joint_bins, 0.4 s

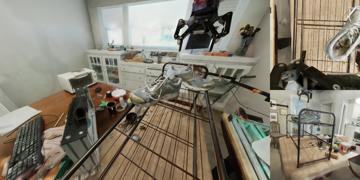R joints -17 -23 13 -122 19 95 79, 426 55 526, -6 25 -97, 100 5 -5, 89. Camera 431 458 567, 45 -73 -51, -85 -52 0

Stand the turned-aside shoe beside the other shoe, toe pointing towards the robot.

120 130 137 122 131 155 177 255
